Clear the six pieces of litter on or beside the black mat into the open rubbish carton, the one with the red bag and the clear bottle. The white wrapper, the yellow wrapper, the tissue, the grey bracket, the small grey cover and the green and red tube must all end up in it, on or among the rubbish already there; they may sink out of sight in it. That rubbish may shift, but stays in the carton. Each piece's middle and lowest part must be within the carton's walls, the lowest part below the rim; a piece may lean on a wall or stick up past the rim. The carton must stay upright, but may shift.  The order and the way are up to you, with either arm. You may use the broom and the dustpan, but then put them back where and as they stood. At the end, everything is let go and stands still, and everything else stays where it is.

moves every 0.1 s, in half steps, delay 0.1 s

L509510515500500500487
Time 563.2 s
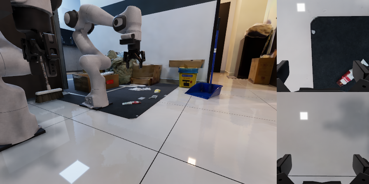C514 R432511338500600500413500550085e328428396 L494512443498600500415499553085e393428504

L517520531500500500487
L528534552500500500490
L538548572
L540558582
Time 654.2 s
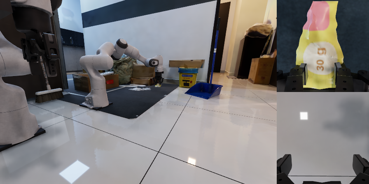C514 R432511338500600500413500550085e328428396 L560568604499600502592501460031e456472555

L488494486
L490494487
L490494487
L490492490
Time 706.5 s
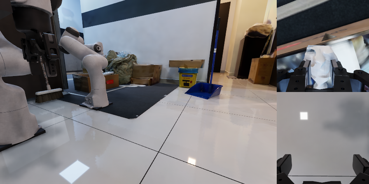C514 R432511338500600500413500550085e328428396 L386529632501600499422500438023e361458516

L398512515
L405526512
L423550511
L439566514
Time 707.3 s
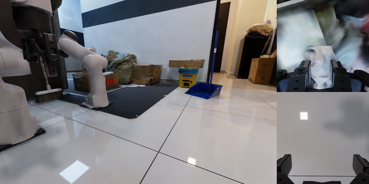C514 R432511338500600500413500550085e328428396 L366544632501600497423499437023e356465515

L500546520506504502490
L498542519506502502490
L497534518506502502490
L497530518506500502490
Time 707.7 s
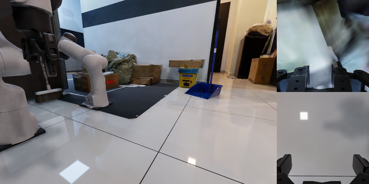C514 R432511338500600500413500550085e328428396 L367553632501600497422499438023e355469516

L495526519506500502490
L495522519
L497520518
L498518519
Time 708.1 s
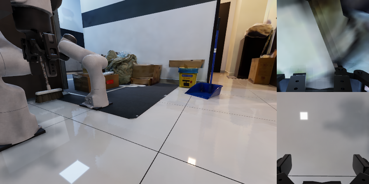C514 R432511338500600500413500550085e328428396 L366557632501600498421499438023e354471516

L499522517
L501526516
L501526516
L501522516504498501539
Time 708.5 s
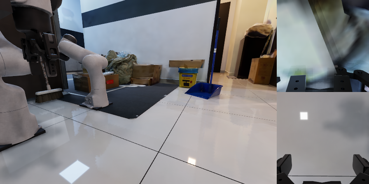C514 R432511338500600500413500550085e328428396 L366558632501600498421499439023e354471517

L501516516504498501539
L501512516504498501539
L499506517504498501530
L498500519504498501522
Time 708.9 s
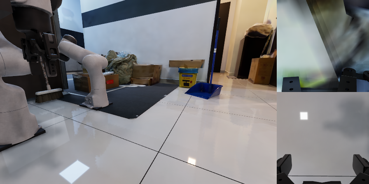C514 R432511338500600500413500550085e328428396 L366561632501600498421499439045e354472517

L498498516504498501514
L499496512503498500506
L498494509
L498494506
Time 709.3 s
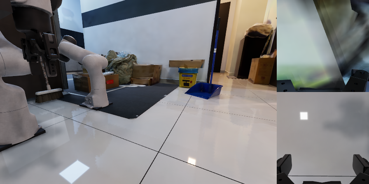C514 R432511338500600500413500550085e328428396 L366561634500600500421500438063e353474517

L498496503
hold
hold
hold
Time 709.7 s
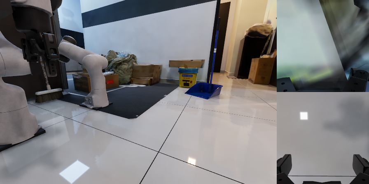C514 R432511338500600500413500550085e328428396 L366561635501600501422501438063e353474517

L501500496
L501500496
hold
hold
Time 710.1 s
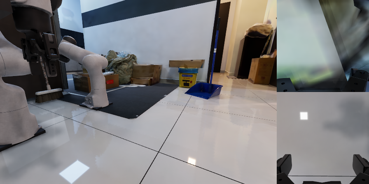C514 R432511338500600500413500550085e328428396 L366561634501600500422501438063e353474517

hold
hold
L498478499
L498458499
L498428499
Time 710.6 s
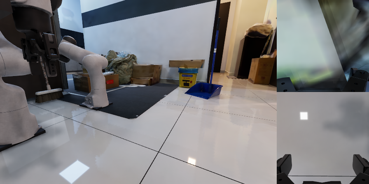C514 R432511338500600500413500550085e328428396 L366560635501600500422500438063e353474517

L500406497
L498380493
L496360489
L494344485
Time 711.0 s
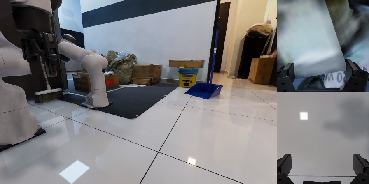C514 R432511338500600500413500550085e328428396 L367547636501600501422501437063e354471517

L494336485
L494354485498504503500
L495376486498504503500
L497424488496504502500
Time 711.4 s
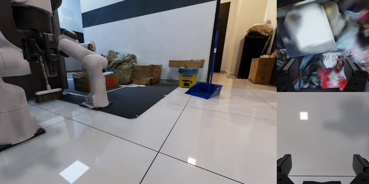C514 R432511338500600500413500550085e328428396 L366524636501600501423501436063e358463516

L499462489
L499490492
L502500494497506498500
L504502495
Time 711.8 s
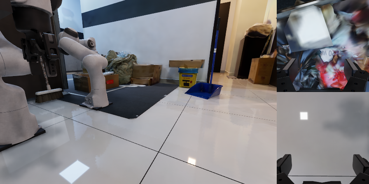C514 R432511338500600500413500550085e328428396 L366517635500600501423500437063e360460515

L501502496
hold
L496498499
L497496500
